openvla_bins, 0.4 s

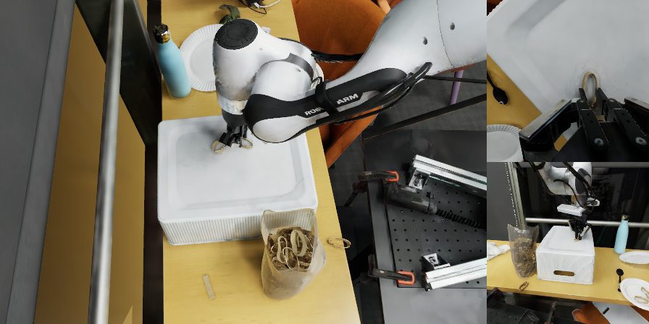R -8 -56 937, 1 44 90, -48 79 -39, 21. Camera 985, -1 -44 -90

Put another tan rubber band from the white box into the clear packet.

128 116 103 128 128 128 0
